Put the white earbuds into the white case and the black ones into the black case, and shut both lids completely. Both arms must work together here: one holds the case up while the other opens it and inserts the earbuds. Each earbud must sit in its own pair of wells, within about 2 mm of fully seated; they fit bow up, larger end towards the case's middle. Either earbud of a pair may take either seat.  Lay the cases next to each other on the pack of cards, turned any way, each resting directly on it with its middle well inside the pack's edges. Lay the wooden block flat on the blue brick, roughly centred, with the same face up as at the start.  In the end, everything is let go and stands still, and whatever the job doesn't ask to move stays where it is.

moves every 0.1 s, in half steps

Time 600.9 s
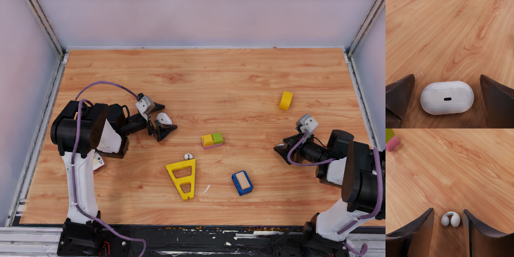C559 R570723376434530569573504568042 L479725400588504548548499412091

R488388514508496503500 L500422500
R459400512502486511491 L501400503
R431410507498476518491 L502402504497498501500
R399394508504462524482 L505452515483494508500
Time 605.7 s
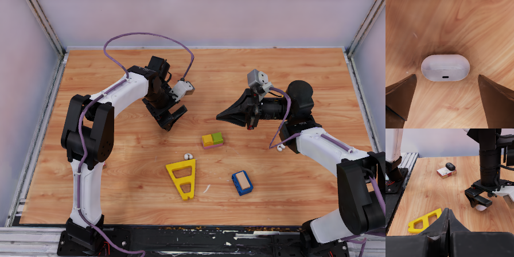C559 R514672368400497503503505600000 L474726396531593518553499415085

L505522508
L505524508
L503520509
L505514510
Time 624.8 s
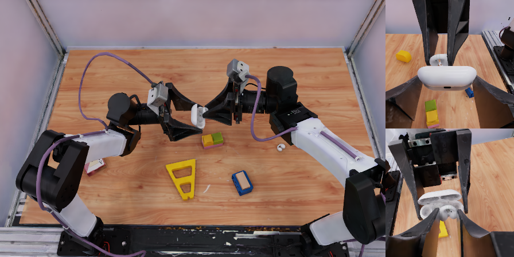C559 R506669371401510514515512598026 L506673364598483497497499400068

R495470508516496505490
R493470507516494505490
R494470506516494505490
R494472506514494504490
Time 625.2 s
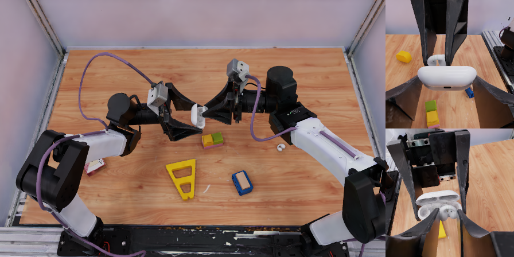C559 R506669372401509514515510598026 L506673364598482497497499400068

R495472504511494505490
R497474501509496504490
R498482496505496503490
R499494497
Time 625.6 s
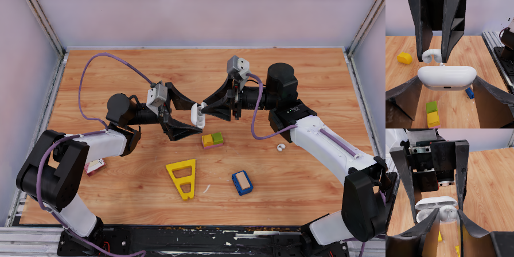C559 R505665372401507512513506599025 L506672364598481497497500400068

L500504500
L500504500
L500504500
L500504500
R497504501 L498504499
R490506501 L498504499
R490510501 L500504500
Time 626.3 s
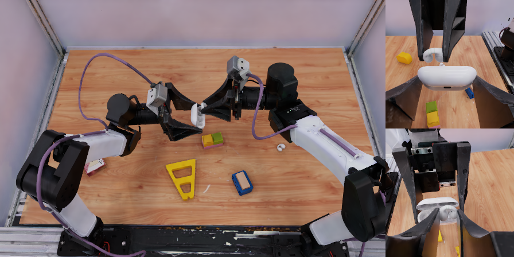C559 R505665372401506511512505599025 L506673364598482497497500400068

R487516501
R491518503
R495522504
R495526504
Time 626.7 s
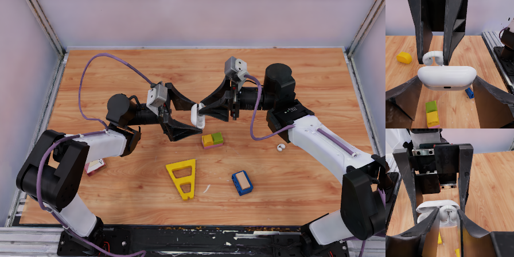C559 R504665372401505510510504599026 L506673364598482497497500400068

R496526502
R497528501495504497490
R499530502492504497490
R500530500492504497490
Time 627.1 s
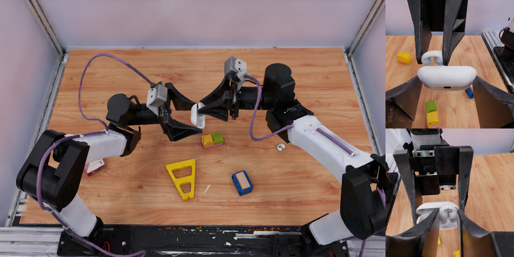C559 R503665372401505510510503599026 L506673364598482497497500400068

R500530500492504497490
R500530500492504497490
R500528500492504497490
R500518500494504498490
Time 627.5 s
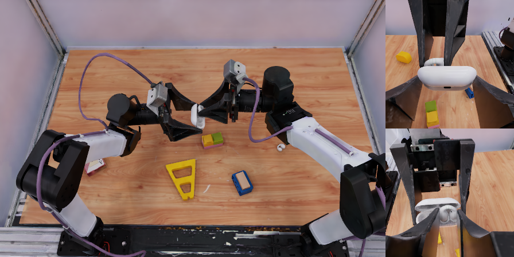C559 R503668372401506511511505599026 L506673364598482497497499400068

R501508503
hold
hold
hold
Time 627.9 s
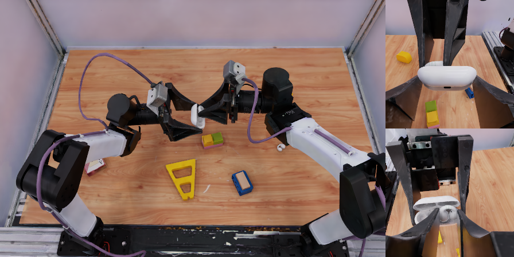C559 R503669372401506512512506599026 L506673364598482497497499400068

hold
hold
R501498498500500500514
R501498498500500500507
R501498498500500500507
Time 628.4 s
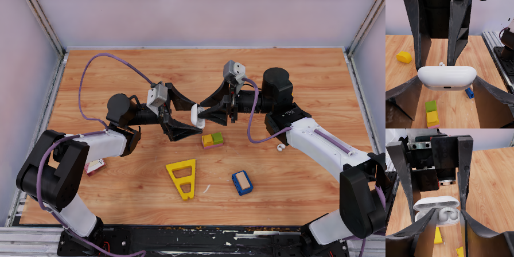C559 R503669372401506512512506599034 L506673364598482497497499400068

hold
R501488498
R501478498
R501468498
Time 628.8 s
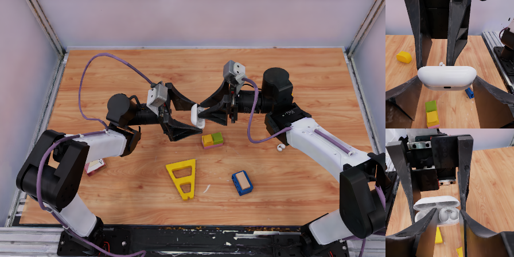C559 R503669372401507512512507599033 L506673364598482497497499400068

R503458499
R524452496
R543454492
R560464499501504498500
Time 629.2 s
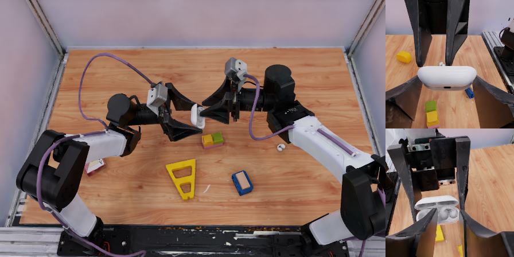C559 R506667372401508513514509599033 L506673364598482497497499400068

R569472504499506497500
R564506527487516487500
R557534552478526479500
R560568570466538464506
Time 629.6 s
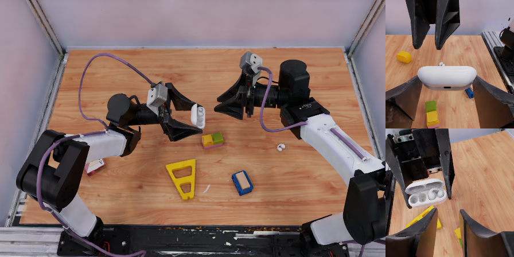C559 R516668377404514522524515596033 L506673364598482497497499400068

R566600589460548452506
R582636580449552438508
R594654564446552429500
R610654533445546419506
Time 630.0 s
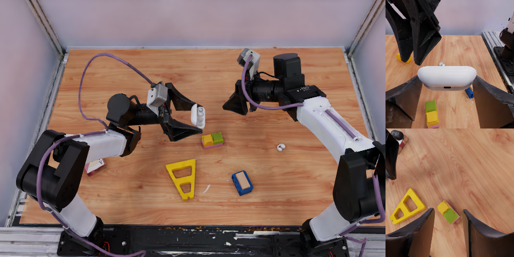C559 R526687388419545537551526582042 L506673364598482497497499400068

R622646510447538413500
R635634483444528406506
R648626463442520402500
R659608439440508399500
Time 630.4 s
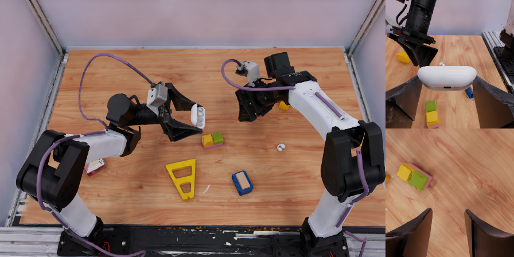C559 R543707388451582530573519566048 L506673364598482497497499400068

R666594422436500396500
R658572415436490404500
R649552418439484410500
R619542432451482432500
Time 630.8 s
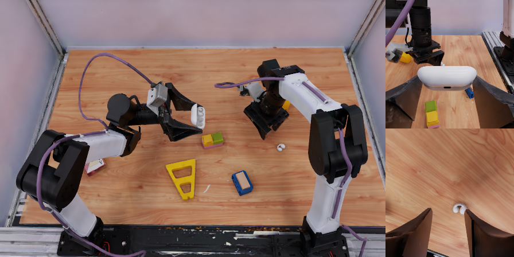C559 R563720378492600503577504564048 L506673364598482497497499400068

R592534447463484450500
R560516467476488470500
R539504477485490483500
R526498479488494490500
